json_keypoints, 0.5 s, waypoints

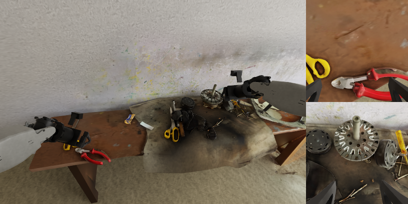R 750 -327 196, 66 8 -74, 11 -99 0, 59. L 559 398 91, 41 -18 -90, -31 -95 5, 89. Base. Camera 154 61 693, 74 0 -67, 0 -100 0
{"right": {"points": [670.3, -336.1, 285.0, 745.5, -287.8, 195.8, 754.2, -366.1, 195.6]}, "left": {"points": [510.8, 419.7, 198.2, 542.3, 345.9, 93.5, 576.6, 449.5, 87.9]}, "base": [0.0, 0.0, 0.000]}

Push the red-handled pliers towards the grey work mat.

{"right": {"points": [670.4, -336.1, 285.1, 745.5, -287.4, 195.8, 754.2, -366.5, 195.5]}, "left": {"points": [511.1, 427.7, 199.2, 511.9, 352.7, 90.6, 585.6, 434.1, 90.5]}, "base": [0.0, 0.0, 0.001]}
